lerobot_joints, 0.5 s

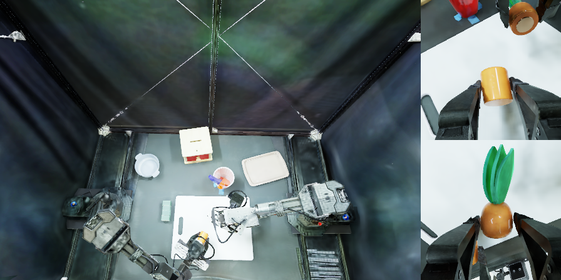R joints 8 12 8 -1 68 128, -68 -62 106, 1 1 -100, -48 -88 -1, 38. L joints -38 31 5 59 76 -123, -118 24 81, 72 -44 -53, -54 -84 -2, 35. Camera -165 8 1134, 44 -1 -90, 2 -100 2
{"right_j1.pos": 7.8, "right_j2.pos": 12.4, "right_j3.pos": 8.0, "right_j4.pos": -0.7, "right_j5.pos": 68.5, "right_j6.pos": 127.9, "right_grip.pos": 62, "left_j1.pos": -37.9, "left_j2.pos": 30.6, "left_j3.pos": 4.8, "left_j4.pos": 59.5, "left_j5.pos": 75.9, "left_j6.pos": -122.8, "left_grip.pos": 56}

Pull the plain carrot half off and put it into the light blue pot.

{"right_j1.pos": -0.2, "right_j2.pos": 2.6, "right_j3.pos": 17.5, "right_j4.pos": -0.6, "right_j5.pos": 69.8, "right_j6.pos": 119.2, "right_grip.pos": 0, "left_j1.pos": -31.7, "left_j2.pos": 14.8, "left_j3.pos": 22.1, "left_j4.pos": 57.9, "left_j5.pos": 65.4, "left_j6.pos": -118.6, "left_grip.pos": 0}
